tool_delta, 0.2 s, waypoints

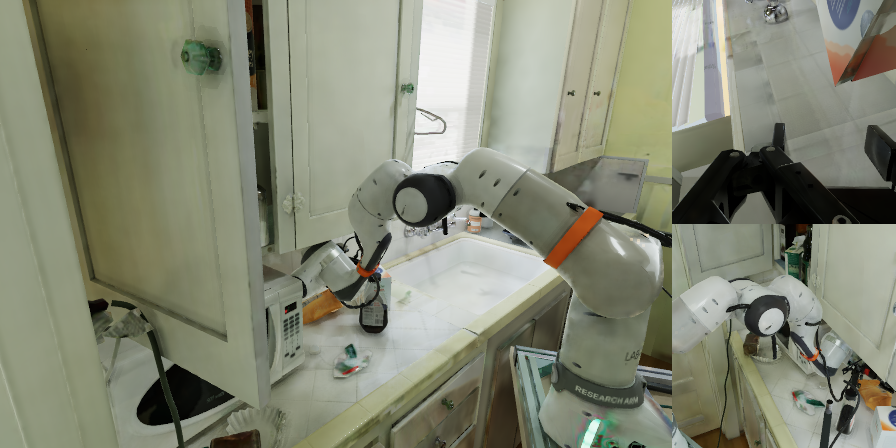R 24 518 1244, 38 12 92, -30 95 0, 58. Camera 684, 0 30 95, 100 0 0

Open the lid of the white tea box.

R514502502500510500500
